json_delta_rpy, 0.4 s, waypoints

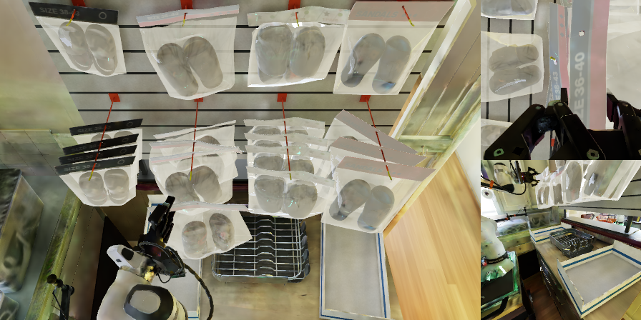R 473 204 624, 96 -29 2, 2 -1 -100, 40. Camera -16 2 1504, 59 2 -80, 3 -100 0

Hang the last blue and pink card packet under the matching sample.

{"arm": {"position": {"x": 5.6, "y": 13.6, "z": 0.7}, "rotation": {"roll": -0.5, "pitch": 0.8, "yaw": -1.2}, "grip": 0.00}}
